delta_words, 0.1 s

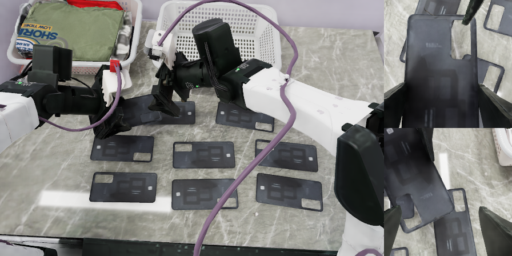R -80 542 379, -91 39 16, 14 -8 99, 86. L -157 582 341, 74 60 30, 32 9 -94, 76. Camera 702, 0 89 46, 100 0 0

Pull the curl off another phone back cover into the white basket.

R right 1 down 2 away 1 tipaway 0 open 1 L right 0 tipaway 0 close 13
